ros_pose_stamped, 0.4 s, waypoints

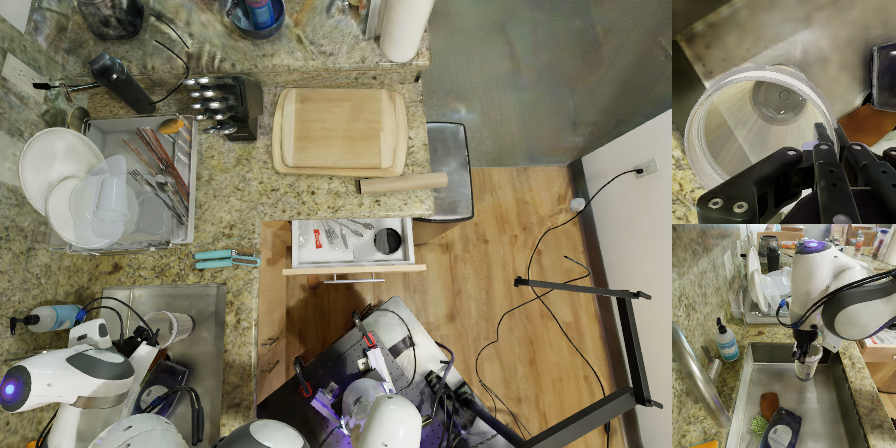R 503 360 239, 0 -5 -100, -45 89 -4, 7. Camera 312 -126 1123, 17 -13 -98, -60 -80 0
pose: {position: {x: 0.5027, y: 0.3600, z: 0.2393}, orientation: {x: 0.233, y: -0.972, z: 0.025, w: 0.007}}
gripper: {position: 0.0069}

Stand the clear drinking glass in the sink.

pose: {position: {x: 0.5051, y: 0.3583, z: 0.1617}, orientation: {x: 0.236, y: -0.971, z: 0.030, w: -0.005}}
gripper: {position: 0.0000}
